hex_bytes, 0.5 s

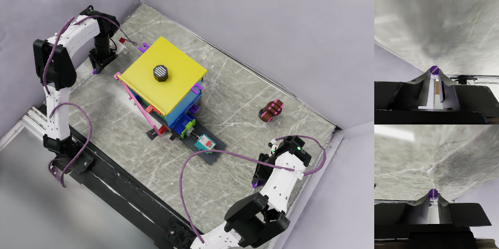R 276 838 -15, -11 97 -21, 91 1 -42, 21. L -406 844 480, -25 95 -20, 69 3 -72, 22. Camera 883, 0 97 25, 100 0 0

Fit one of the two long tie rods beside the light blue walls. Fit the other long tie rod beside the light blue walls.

7EF68326F801C2B643E9A7BE8CE2158B6C798F5E9A
